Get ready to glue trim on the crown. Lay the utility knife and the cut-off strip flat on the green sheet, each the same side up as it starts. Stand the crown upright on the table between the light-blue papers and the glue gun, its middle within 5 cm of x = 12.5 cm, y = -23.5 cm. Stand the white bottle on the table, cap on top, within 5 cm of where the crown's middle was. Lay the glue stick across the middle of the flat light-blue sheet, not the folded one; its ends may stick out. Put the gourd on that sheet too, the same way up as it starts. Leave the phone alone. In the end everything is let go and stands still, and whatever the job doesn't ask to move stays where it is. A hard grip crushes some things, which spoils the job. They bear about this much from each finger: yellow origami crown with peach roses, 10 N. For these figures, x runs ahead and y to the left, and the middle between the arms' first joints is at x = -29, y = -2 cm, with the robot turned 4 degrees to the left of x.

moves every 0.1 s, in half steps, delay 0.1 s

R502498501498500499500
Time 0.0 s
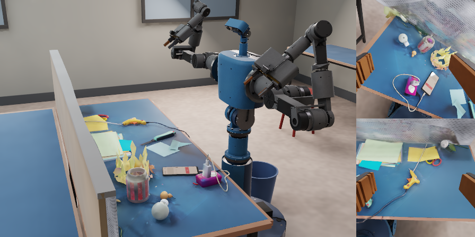C521 R486603815426561473465498593068 L567602587425560472441459570068

R503492503494498500500
R506486507485494499500
R509480510475490499500
R513472516468486499500
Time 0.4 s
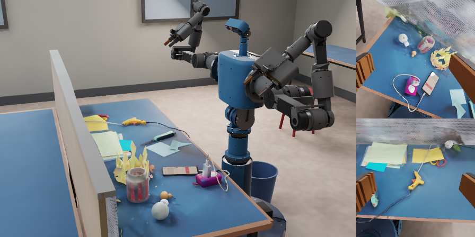C521 R487601816428559465461507592068 L567602587425560472441459570068

R517466523462482499500
R519464530455480501500
R522462538447476504500
R527462548442470507500
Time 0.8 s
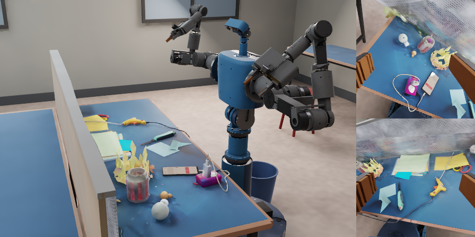C521 R491593822435544438449534579068 L567602587425560472441459570068

R527466559437464509500
R528472570433460514500
R526480582428458516500
R521496589424456521500
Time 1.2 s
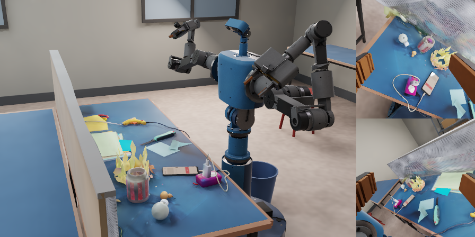C521 R497587836455501410427558537068 L567602587425560472441459570068

R512512596423454525500
R503532597419454528500
R487552593417452529500
R469570585416452531500
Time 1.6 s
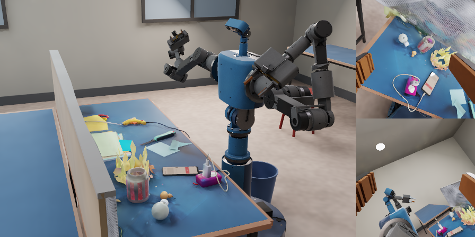C521 R499591857493442419415545475068 L567602587425560472441459570068

R451586569412452532500
R432600546411450529500
R413608517414450526500
R397608484415450522500
